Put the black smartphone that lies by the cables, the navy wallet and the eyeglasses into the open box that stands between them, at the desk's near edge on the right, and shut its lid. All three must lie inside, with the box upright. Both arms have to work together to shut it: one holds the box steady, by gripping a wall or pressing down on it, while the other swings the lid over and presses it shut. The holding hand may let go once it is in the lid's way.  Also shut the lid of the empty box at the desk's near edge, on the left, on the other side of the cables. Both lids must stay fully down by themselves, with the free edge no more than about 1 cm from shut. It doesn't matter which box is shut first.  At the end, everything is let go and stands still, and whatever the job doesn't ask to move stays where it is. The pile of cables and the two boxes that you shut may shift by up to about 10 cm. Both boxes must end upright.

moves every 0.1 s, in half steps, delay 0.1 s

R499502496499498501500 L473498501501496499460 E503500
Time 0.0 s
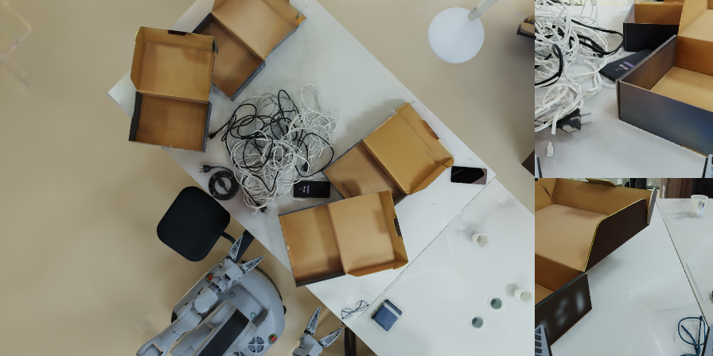C589 R555973106562546563573494432119e440952000 L473979185557549566574504433119e355953079 E500530

R496504493 L446498502504492499460
R497502491499496501500 L428502503504490499460
R496506490499494501500 L425504503506490497464
R499508487497496503500 L424502504506488497474
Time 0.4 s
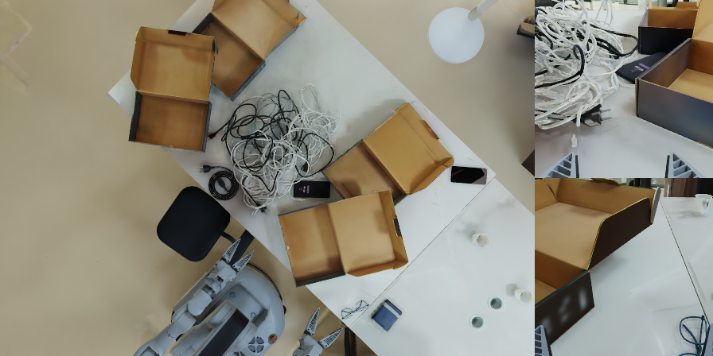C589 R555973106560547565575494434119e441952000 L463977185555547570577505436055e350956074 E500530

R497508486497496503500 L425504503504488499500
R497504489499496501500 L426500502504490499500
R499504487497496500500 L425500503506490497500
R496508487497496503500 L425502503506490497500
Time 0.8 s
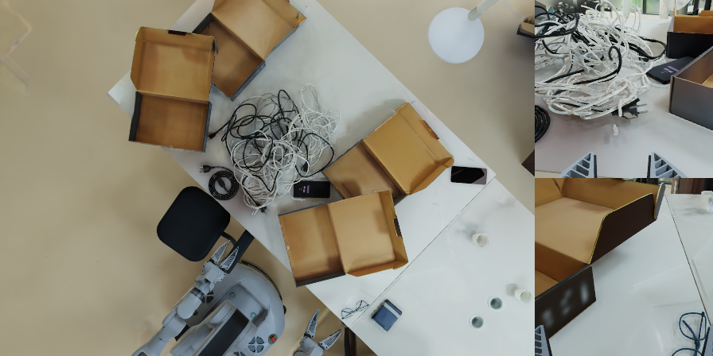C589 R554973104558548566577493437119e443953000 L448977186550543575582505443038e342959066 E500530

R495508489497496503500 L426504502504490499500
R496506487497494503500 L426500502504488499500
R496506487497494503500 L426500502506488497500
R499506484496494501500 L428500500506490497500
